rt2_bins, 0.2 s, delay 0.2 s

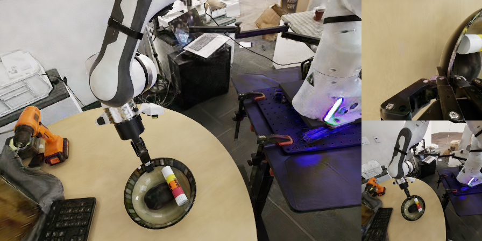R 558 104 88, -21 45 -87, -34 80 49, 8. Camera 427 458 616, 2 -71 -70, -99 9 -12

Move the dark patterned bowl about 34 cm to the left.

0 129 140 126 129 128 128 255
